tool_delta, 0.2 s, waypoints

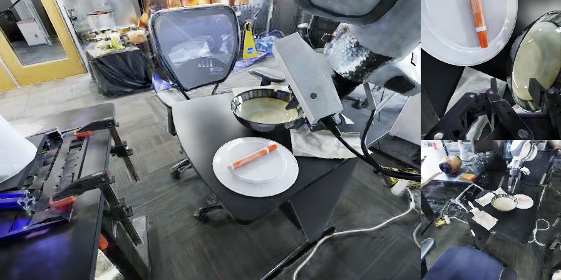R 172 251 390, -16 86 49, -25 -51 82, 48. Camera 343, -4 62 79, 100 7 0

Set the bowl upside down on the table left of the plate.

R500499502500499500499
